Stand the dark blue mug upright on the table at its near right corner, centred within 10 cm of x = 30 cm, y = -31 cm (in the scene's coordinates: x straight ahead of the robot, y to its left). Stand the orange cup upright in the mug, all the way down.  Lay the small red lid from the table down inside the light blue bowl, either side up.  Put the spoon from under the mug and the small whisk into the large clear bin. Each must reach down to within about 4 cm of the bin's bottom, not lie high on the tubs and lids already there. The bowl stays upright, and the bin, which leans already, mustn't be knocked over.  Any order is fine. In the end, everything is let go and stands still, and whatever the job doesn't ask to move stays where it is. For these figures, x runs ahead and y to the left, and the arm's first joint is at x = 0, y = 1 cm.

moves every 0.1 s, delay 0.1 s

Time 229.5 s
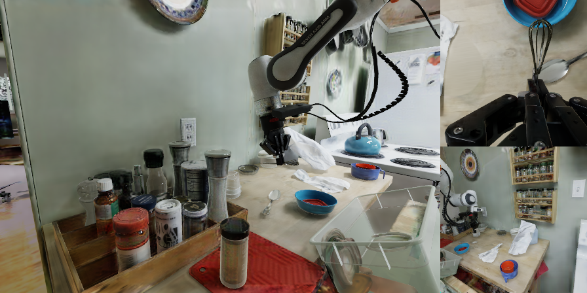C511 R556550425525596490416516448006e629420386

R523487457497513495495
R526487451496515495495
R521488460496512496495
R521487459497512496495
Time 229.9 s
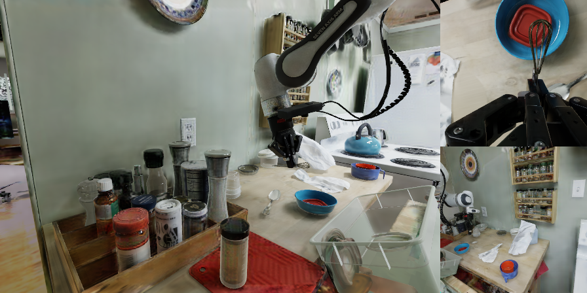C511 R563549415527595486411520459006e634417383

R523487458497514495495
R525487452496516494495
R520488461496512496495
R520487460497512496495
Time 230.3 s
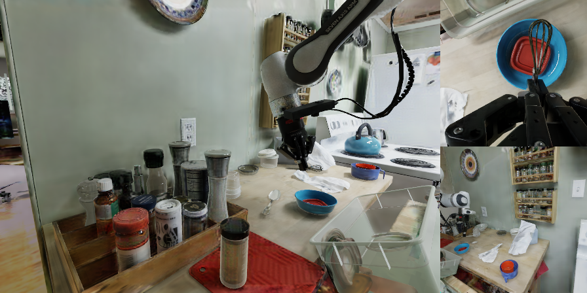C511 R569549405530594482407524471006e638416379

R522487458497513495495
R525486452497515495495
R520487460497512496495
R521487460497512496495
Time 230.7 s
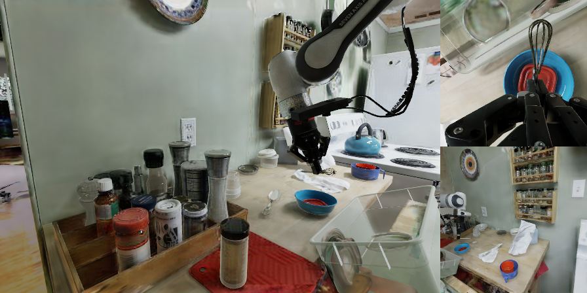C511 R575548394531592477405528484006e644414376

R522486458497513495495
R524486453497515495495
R519487461497512496495
R520491460497512496495
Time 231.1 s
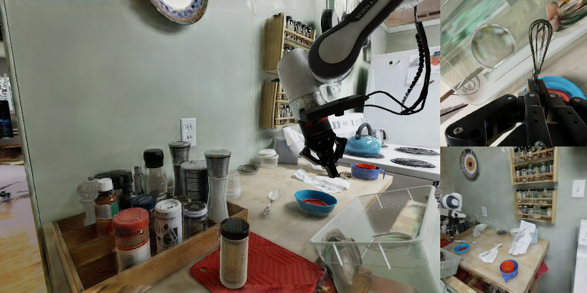C511 R581547385532591473405532495006e649413373

R521495460497513496495
R521497460497514495495
R516497466497511496495
R512500473498507498495
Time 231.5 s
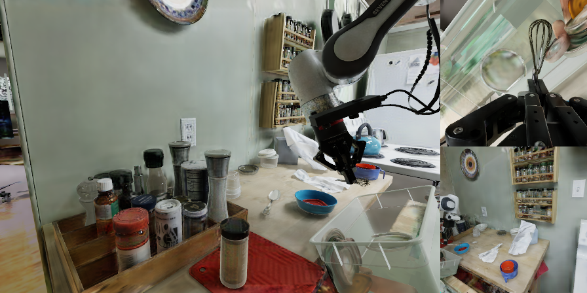C511 R588549376533589468408537507006e654413370

R508503478498504500495
R505505481498503501495
R503505483498502501495
R501504485
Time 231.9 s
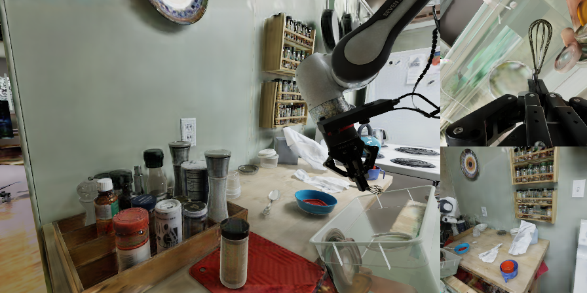C511 R591552372534588467408539509006e655413369

R499502486
R498502486
R498502486
R498503486
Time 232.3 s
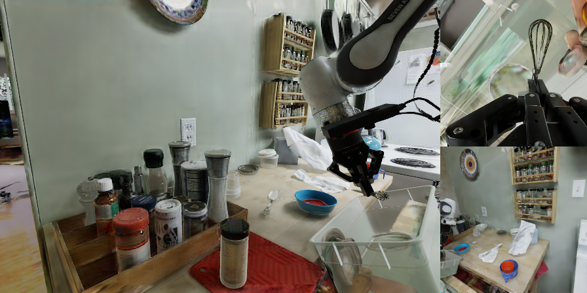C511 R593554370534588467408538509006e655413369

R497501488
R496499490
R494497491
R494496491
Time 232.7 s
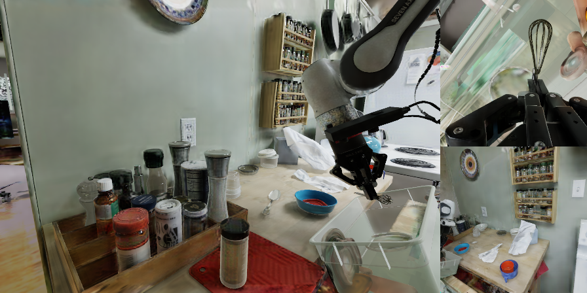C511 R593554369533588467408538510006e655413368

R494496493
R495497496
R496497499
R497497500
